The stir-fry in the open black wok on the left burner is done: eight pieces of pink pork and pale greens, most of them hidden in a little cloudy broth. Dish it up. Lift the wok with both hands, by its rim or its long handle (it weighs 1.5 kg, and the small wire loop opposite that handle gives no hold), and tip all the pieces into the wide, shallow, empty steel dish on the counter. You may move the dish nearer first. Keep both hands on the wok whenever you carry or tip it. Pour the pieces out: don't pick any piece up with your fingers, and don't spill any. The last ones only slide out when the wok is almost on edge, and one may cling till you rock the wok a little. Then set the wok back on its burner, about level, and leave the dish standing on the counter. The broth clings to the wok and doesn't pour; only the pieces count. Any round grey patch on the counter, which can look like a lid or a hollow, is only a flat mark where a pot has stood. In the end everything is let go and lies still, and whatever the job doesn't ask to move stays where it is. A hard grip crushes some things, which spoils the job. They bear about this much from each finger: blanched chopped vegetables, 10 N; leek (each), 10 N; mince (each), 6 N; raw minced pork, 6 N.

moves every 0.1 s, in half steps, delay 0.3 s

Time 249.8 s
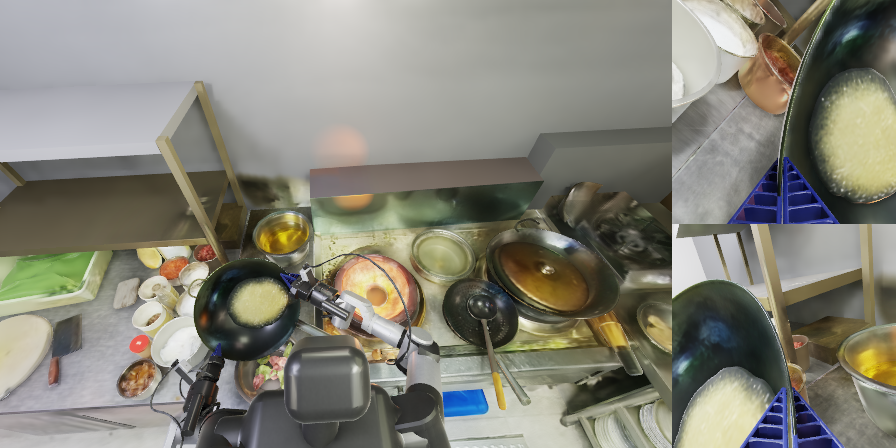C547 R442738410415499553551519584005e557727334 L387767354488529595566431529003e402729223

R656518521483526497495 L607472562485526496497e456534591
R655514517483528497495 L608472564486528497497e463538608
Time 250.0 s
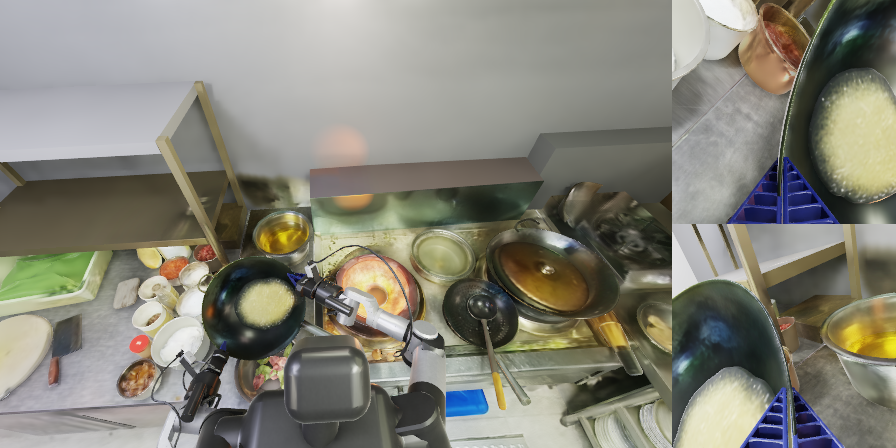C547 R449743413418508556556525579005e562723335 L393767357493540591565432534003e396728227

R656510514485528496495 L609472566486528497497
R654510512485528496495 L610474567486528497497
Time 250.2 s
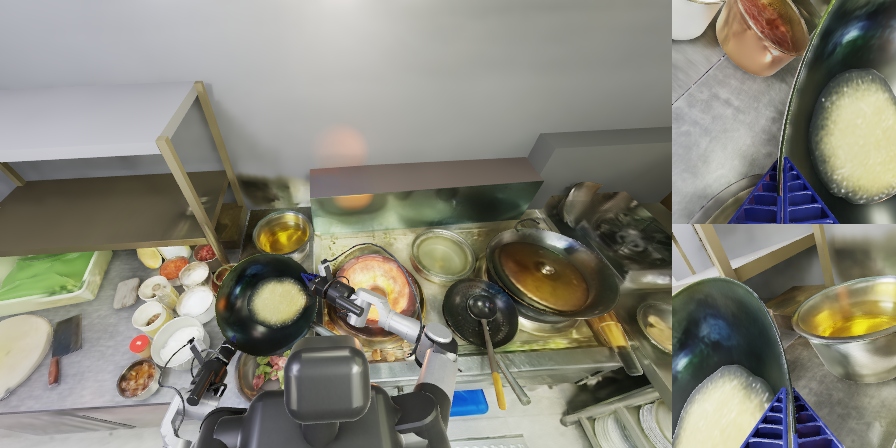C547 R463746415423514562563530571005e572722332 L402766362502547588567434534003e390730236

R653510510483528497495 L611476569486528497497
R652510509483528497495 L612478571486528497497
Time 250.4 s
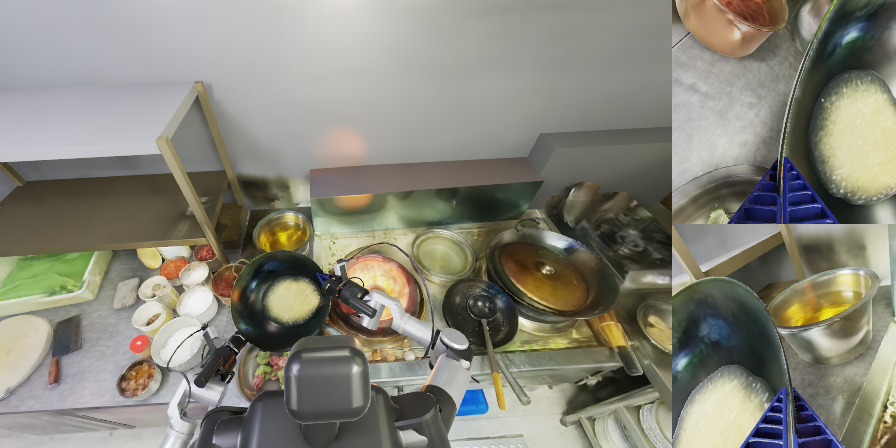C547 R479747416430519569570534563005e581720328 L413764368510552585570435531003e386733247

R651506507485526496495 L615478571486528497497e523508657
R648506507485526496495 L617478570483528497497e543504653
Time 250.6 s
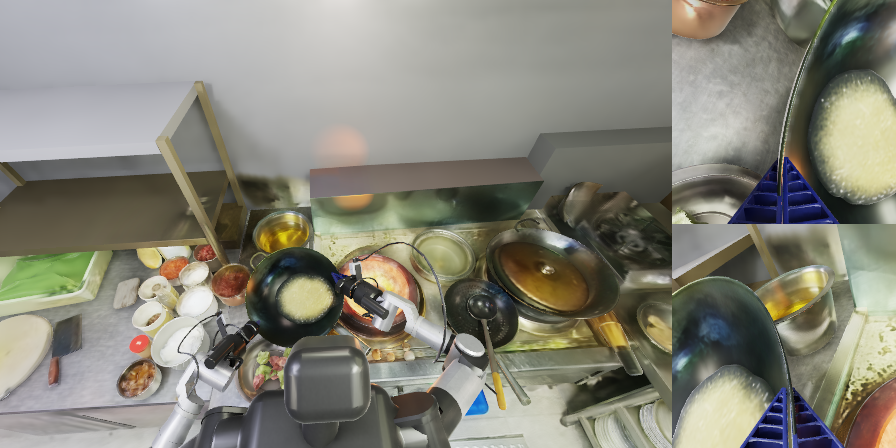C547 R494748417437524574576537553005e589717323 L424763375519557580572437528003e383734262

R647504505484528494496 L618478572483526497497
R646504503484528494496 L616480573485526496497
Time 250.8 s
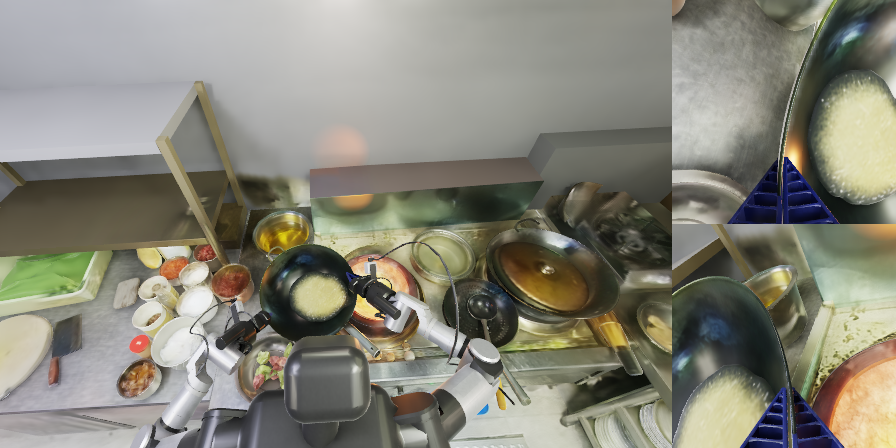C547 R509749418444529578581541543005e596712318 L435761382527562574575438524003e383735277

R643502503485528496496 L621482572485528496498
R643502503485526496495 L622484571483528497498
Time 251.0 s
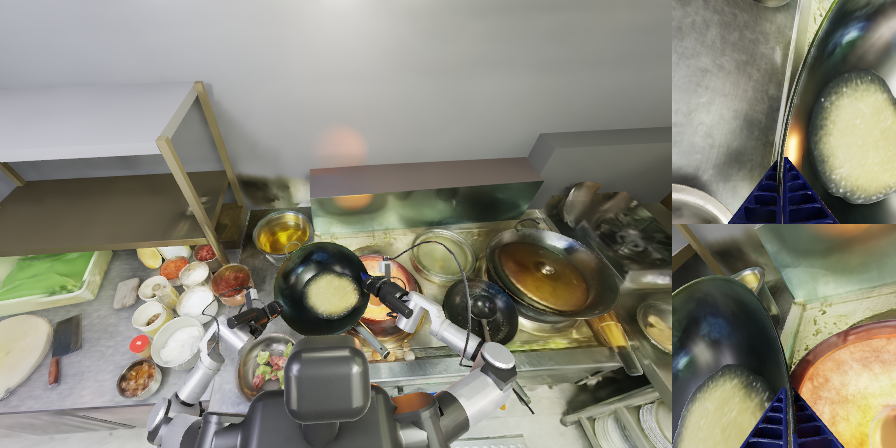C547 R524749418452535580584543532005e601706314 L447760389534566567577439521003e388735293

R640498502484526494496 L625482571483526497498
R639496501485526493496 L626484569482526495498
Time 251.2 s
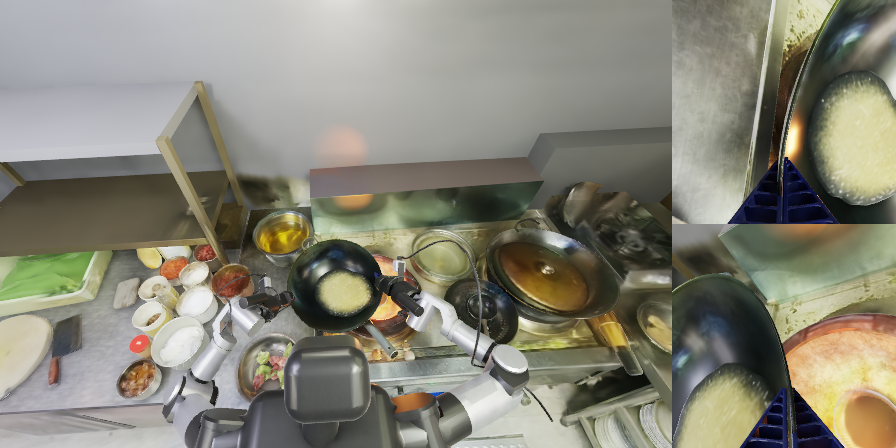C547 R538750418460540582587544521005e605700310 L458759396540570559578440518003e394732306

R620504502488524494496 L612496559485522496498
R604514503489520495496 L597508549485518496498
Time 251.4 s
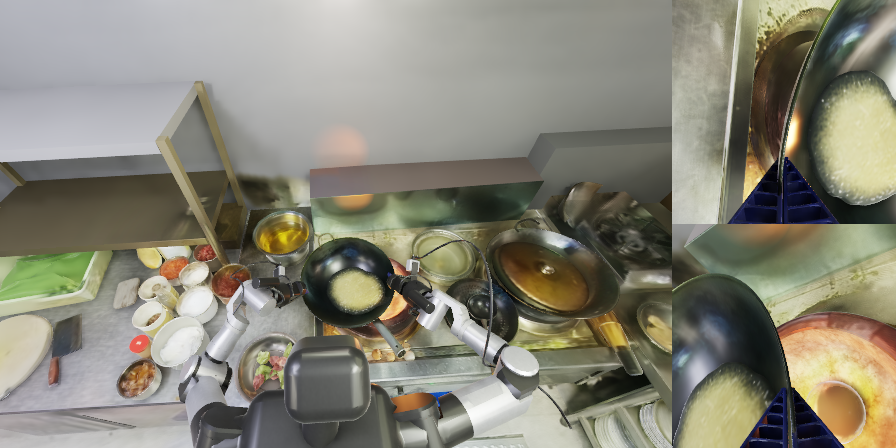C547 R551750418468546583589545510005e608693307 L470759404546573551580441513003e404728318

R572538501492514496496 L568530531488512496498
R551552503497508495496 L546546517492508496498
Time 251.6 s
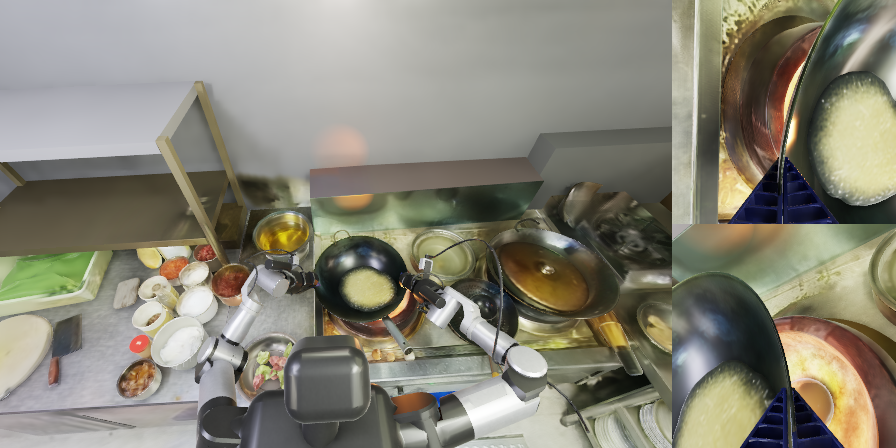C547 R563750418476551583590544499005e609687305 L481758411550575542580441509003e415721328

R527568501 L523562501495504496498
R520570501 L515564494
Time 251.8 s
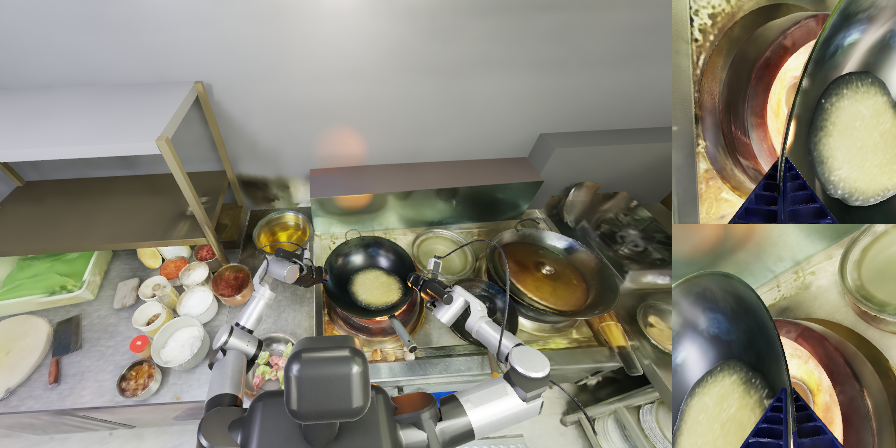C547 R572752418481554582590543492005e609686304 L489761416553577536581442507003e426716334

R514560500 L513552494
R517548500 L514542493
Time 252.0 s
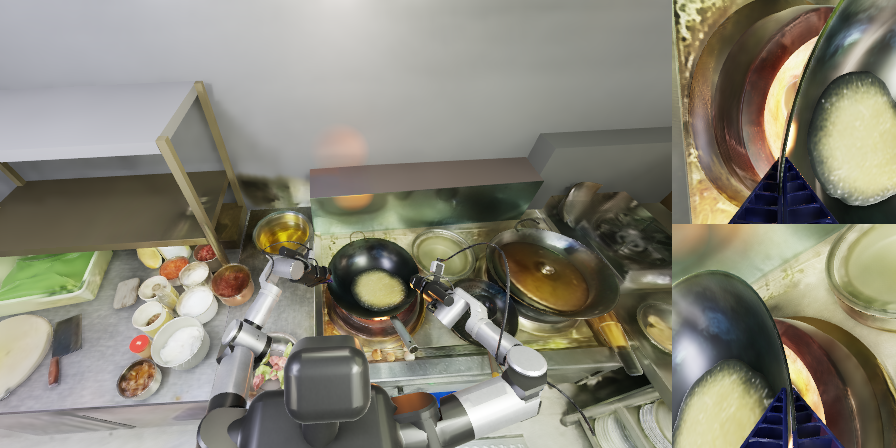C547 R574758418482555581590543490005e609689305 L492767418554577534581441506003e431714335

R517528503 L514524495
R517520503 L514516495
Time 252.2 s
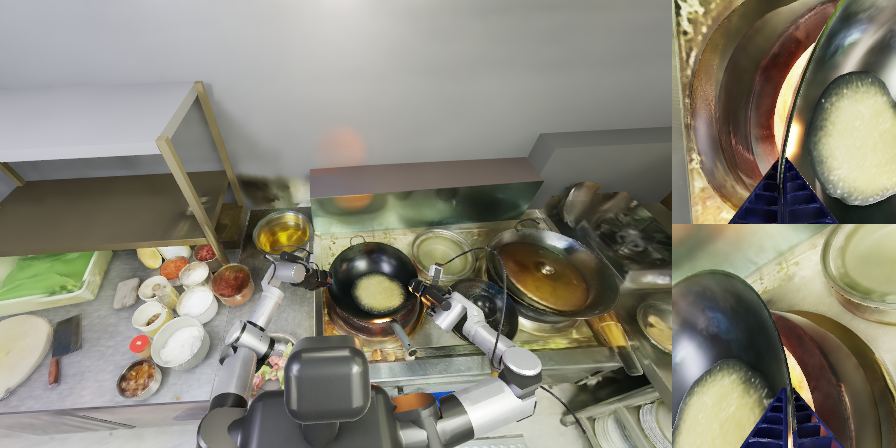C547 R574766418482556581590543490005e608694306 L492774417553578534581442506003e433715334

R515510504 L515504497
R514508503 L514502495
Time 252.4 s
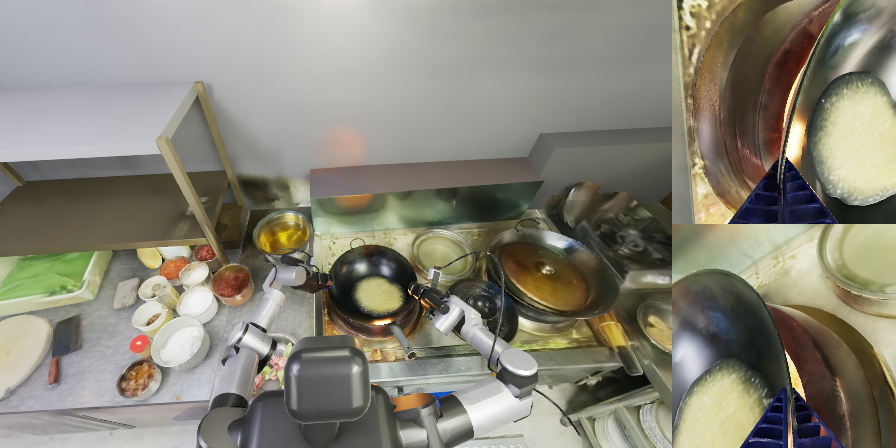C547 R575770417482556581590543490005e608697306 L492778417553578534581442506003e435716334

R512508499 L510500493
R510508498 L510500493
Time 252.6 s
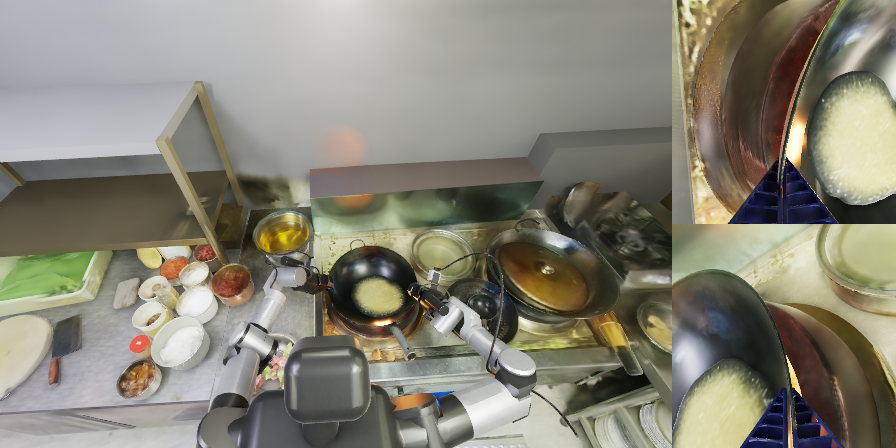C547 R575771418482555581590543490005e608698306 L492780418554577534581441506003e436716334

R512508496 L510500493
R512508496 L510500493
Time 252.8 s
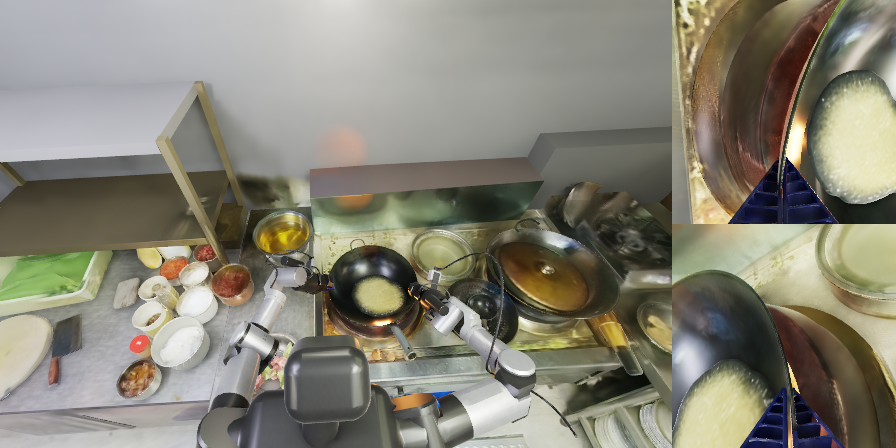C547 R575771418483555582590543490005e607699306 L492780418554577534581441506003e436716334

R512508496 L510500493
R512508496 L510500493
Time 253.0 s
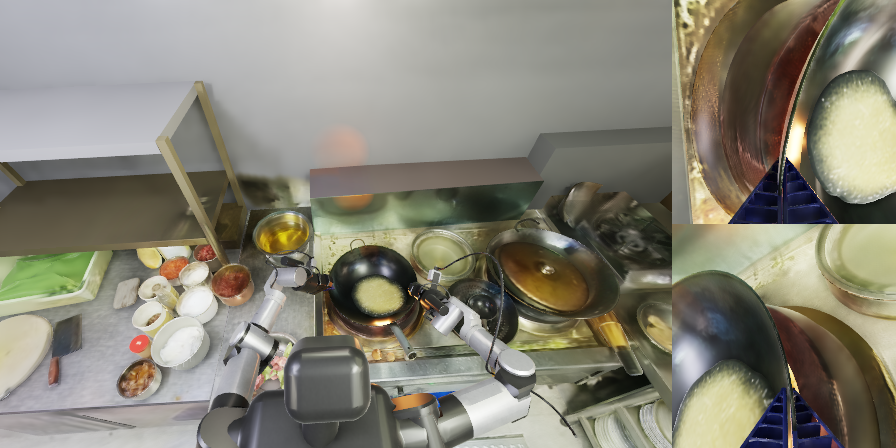C547 R575771418483555582590543490005e607699306 L492780418554577534580441506003e436716334

R512508496 L508500494
R512508496 L508500494
R512508496 L508500494
R512508496 L507500495
R512508496499502498514 L507498495499502498514
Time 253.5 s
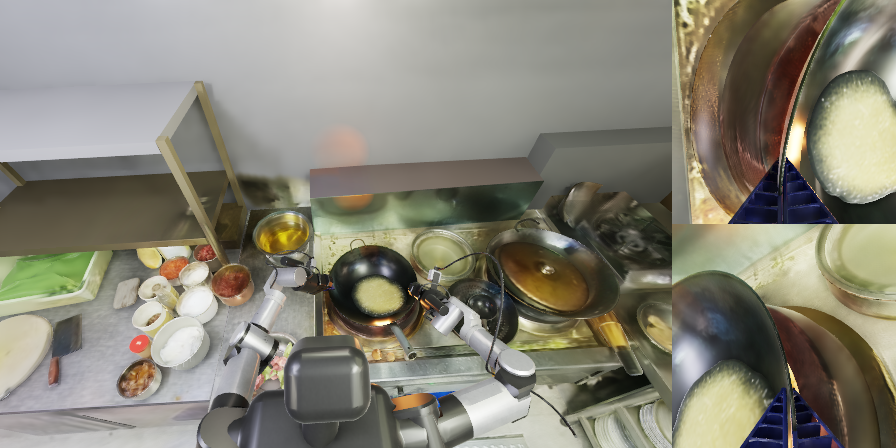C547 R575771418483555582590543490005e607699306 L492780418554577534580441506003e436716334

R512508496499502498505 L507498495499500498507
R512508496499502496516 L505500497500500500518
R514506495499502496511 L494500499501500502513
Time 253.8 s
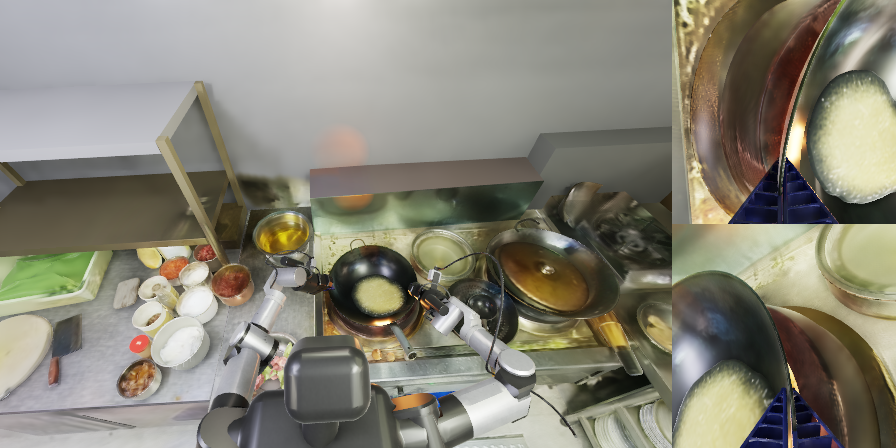C547 R575771418483555582590543490006e607699306 L493780418555577534580440506004e436716334

R514498481499502498515 L482490495499500503516
R517492469499502498508 L474478491499498503508
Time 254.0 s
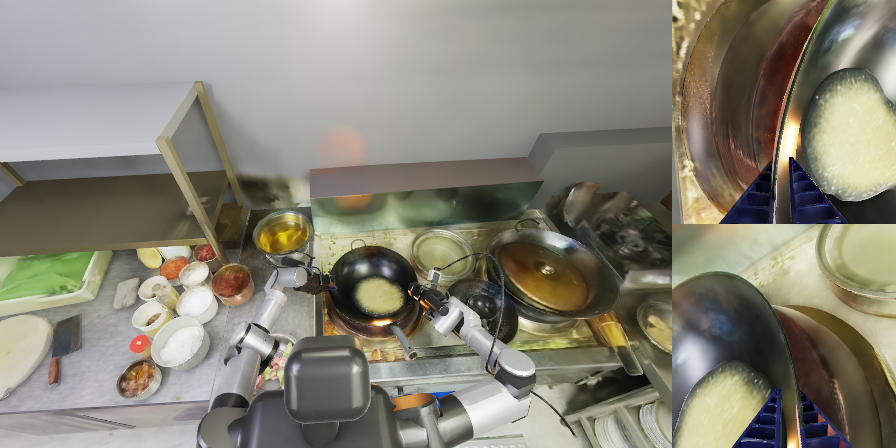C547 R575771418483555582590543490014e607699306 L494779417556576533579439506013e436717334

R518476459499500498514 L466462487501500502514
R517468447498500497511 L464452479500502500511
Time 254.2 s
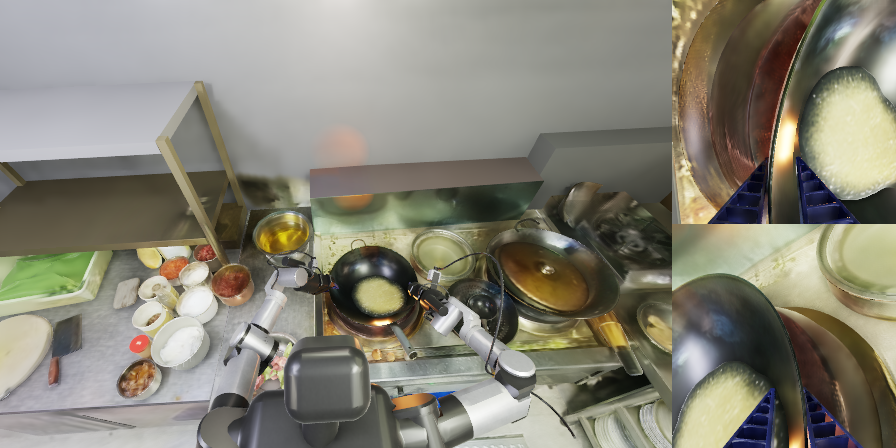C547 R575771418483554582590543490024e608699305 L494779416556576533579439506025e435717334

R517458444499500496518 L459442480502500499518
R513456442501500497513 L464436479503500501513
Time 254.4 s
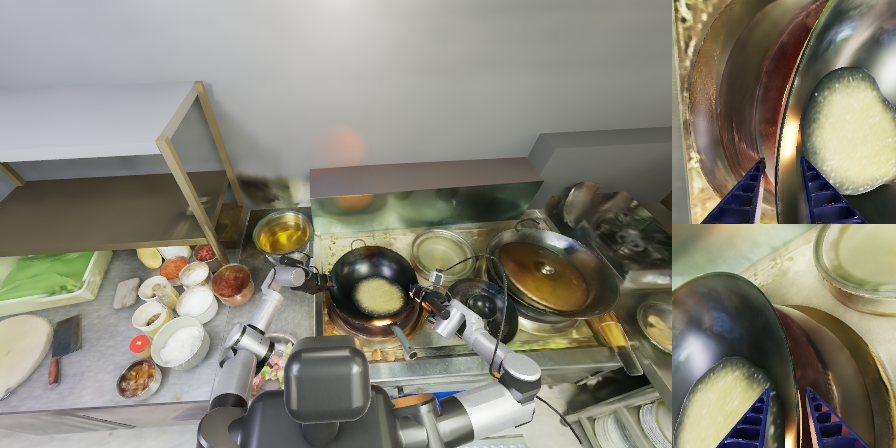C547 R576769414483555582590543490031e609696302 L491776415555577533580440507032e431718333

R515452448501500497519 L466434480501500502518e448486495
R511450453499500498513 L471434483501500502512e454480498
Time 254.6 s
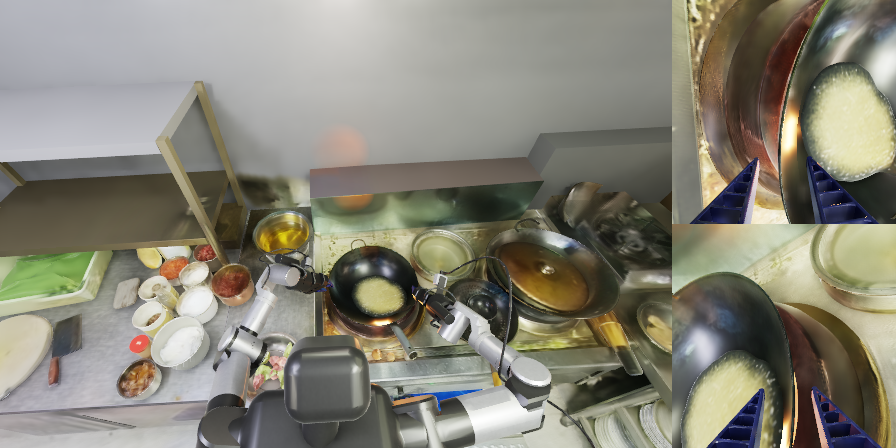C547 R578765409483555582590543490041e611691298 L487770413555577532580440506043e426719332

R510466469499500498510 L478456489501500502510
R505484479499498496505 L488474494
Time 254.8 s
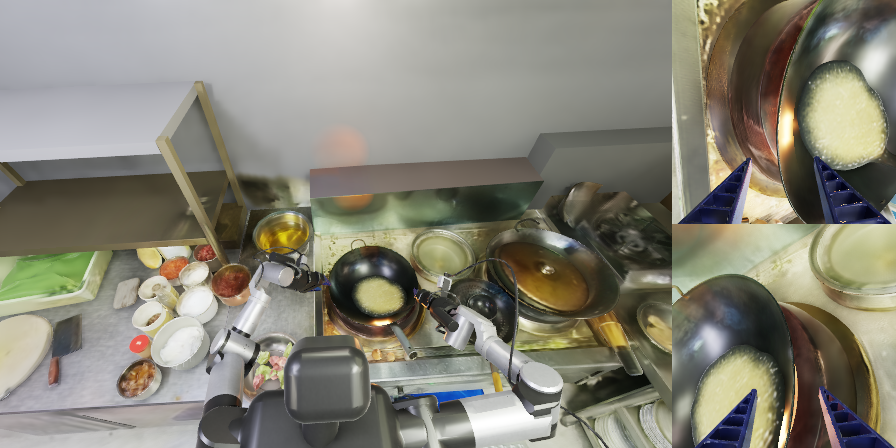C547 R579760404483555582590543490053e612684293 L484764411555577532580440507054e420719331

R506494491 L493490497
R502500496 L494496499
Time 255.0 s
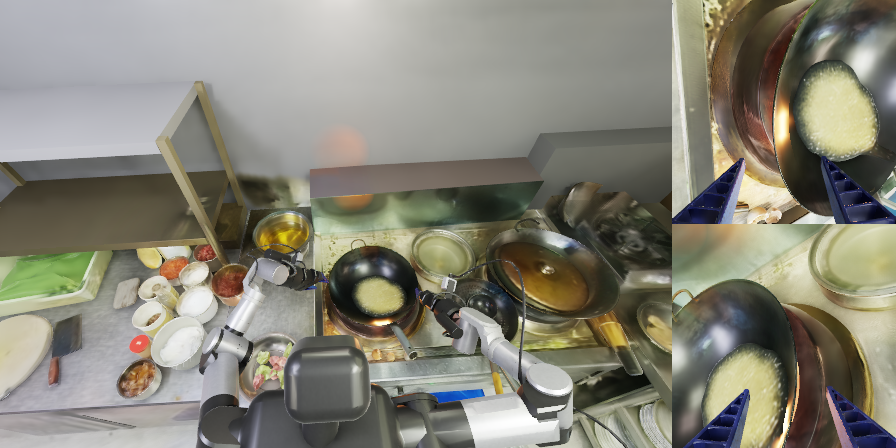C547 R580754400483554582589543489063e612676291 L481758409555577532580440506063e416717331

R503502498
R504502499
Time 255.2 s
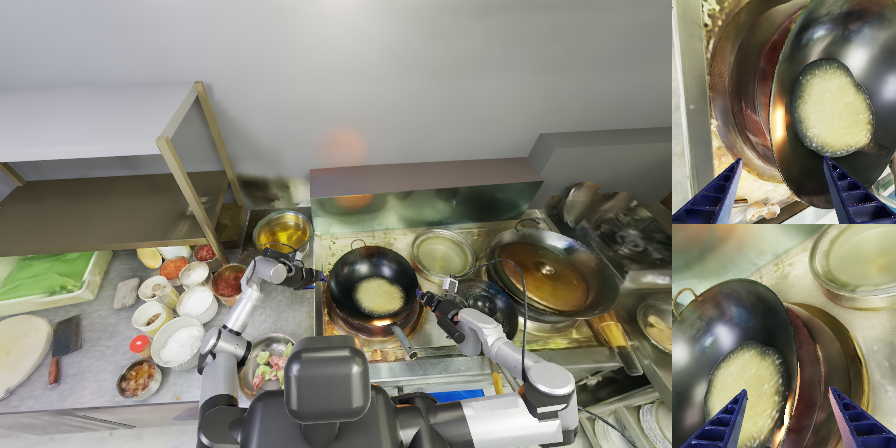C547 R580753398483555582590543490066e611673290 L480756409556577532580440506066e415716331

R506502501
R506502501
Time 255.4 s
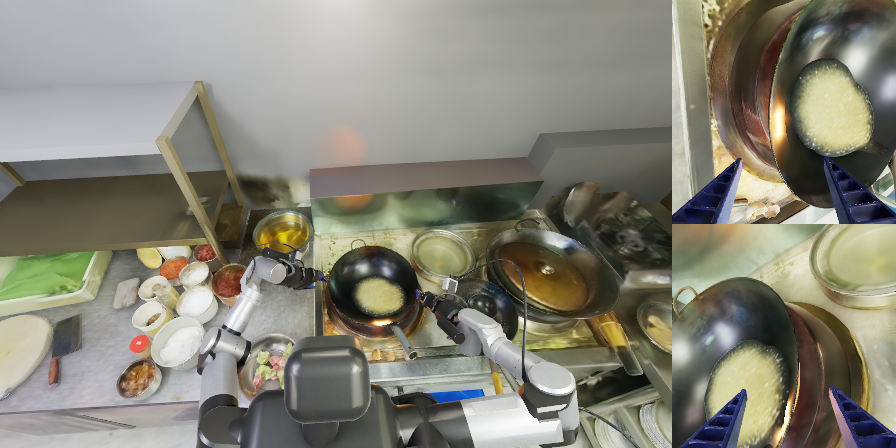C547 R580753398483555582590543490066e611672290 L480756409556577532580440506066e415716331

R504500499
hold
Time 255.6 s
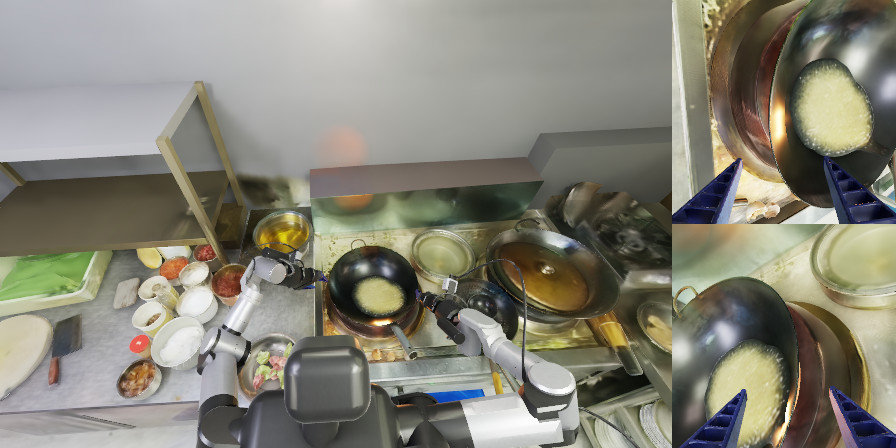C547 R580753398483555582590543490066e611672290 L480755409556577532580440506066e415716331

hold
hold
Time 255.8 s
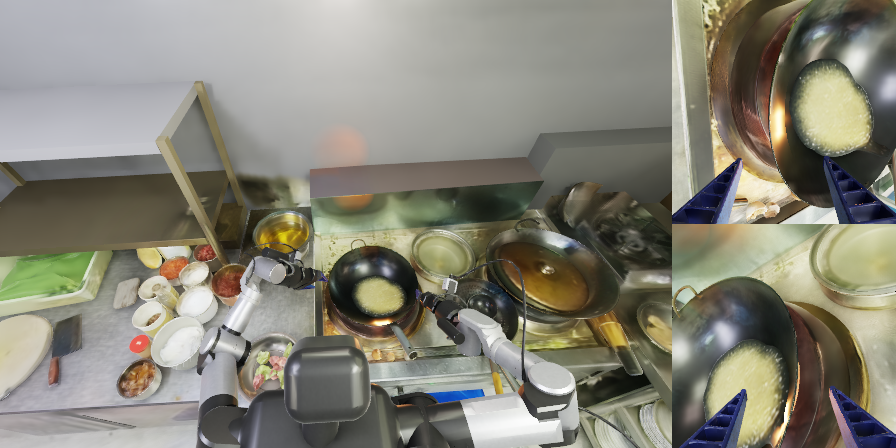C547 R580753398483555582590542490066e611672290 L480755409555577532580440506066e415716331

hold
hold
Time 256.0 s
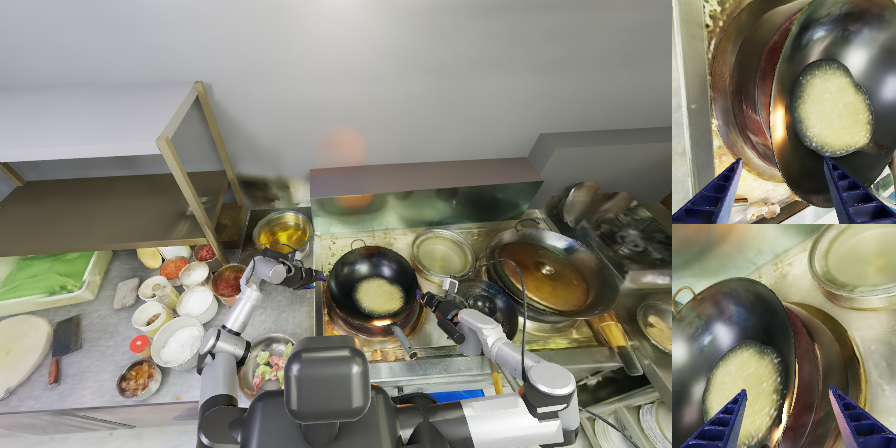C547 R580753398484555582590542490066e611672290 L480755409555577533580440506066e415716331

hold
hold
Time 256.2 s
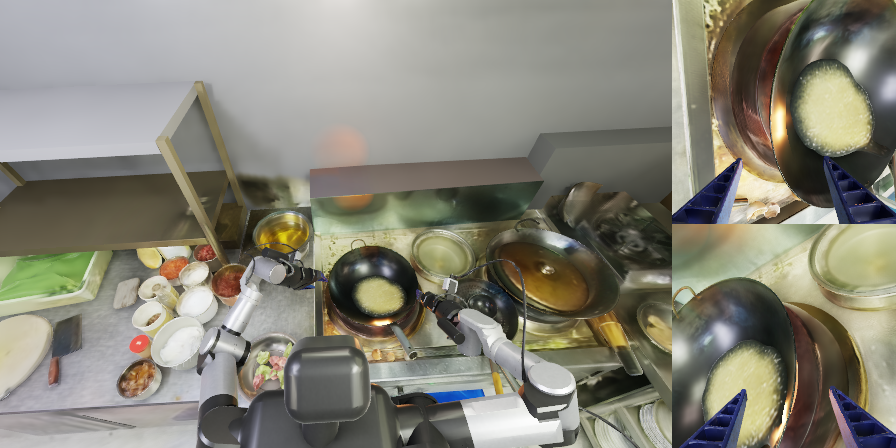C547 R580753398484555582590542490066e611672290 L480755409555577533580440506066e415716331

hold
hold
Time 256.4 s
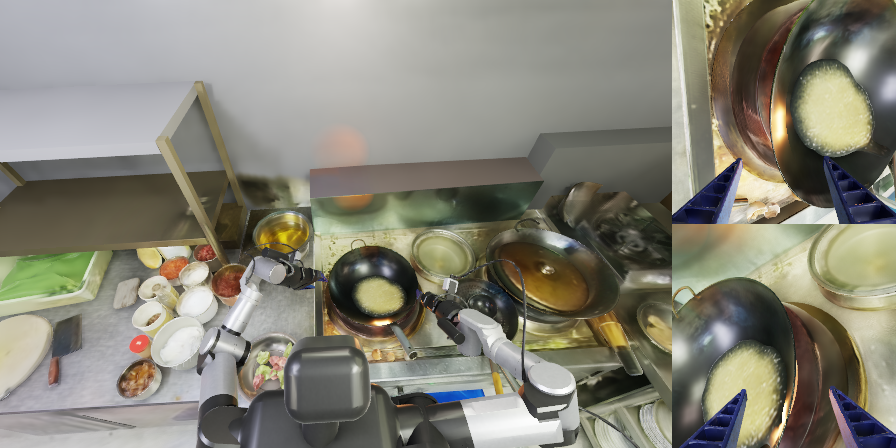C547 R580753398484555582590542490066e611672290 L480755409555577533580440506066e415716331

hold
hold
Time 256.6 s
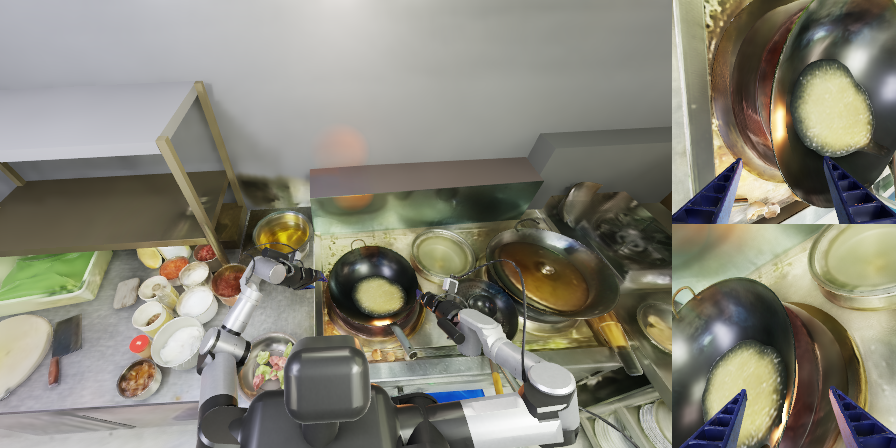C547 R580753398484555582590542490066e611672290 L480755409555577533580440506066e415716331

hold
hold
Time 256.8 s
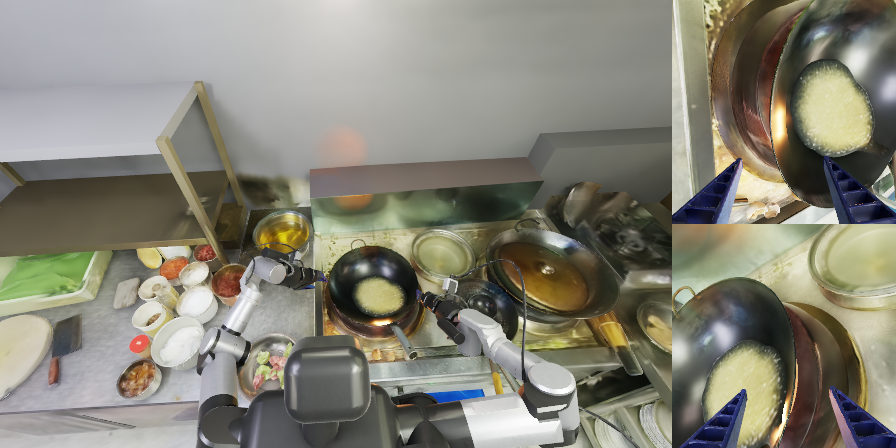C547 R580753398484555582590542490066e611672290 L480755409555577533580440506066e415716331

hold
hold
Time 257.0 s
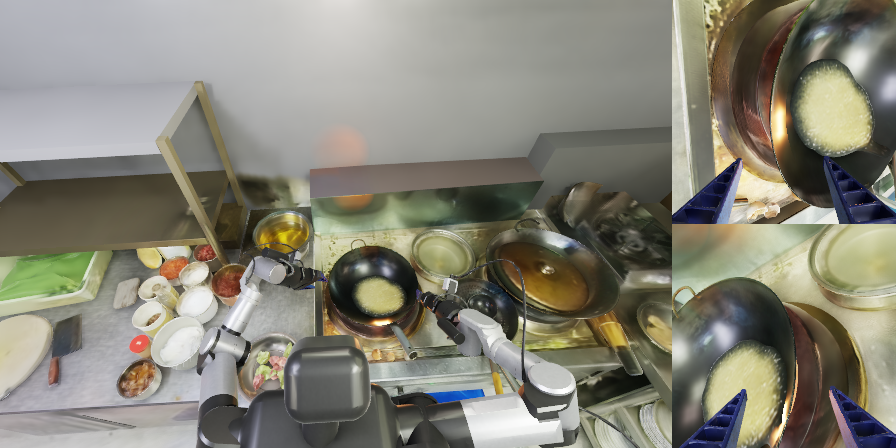C547 R580753398484555582590542490066e611672290 L480755409555577533580440506066e415716331

done
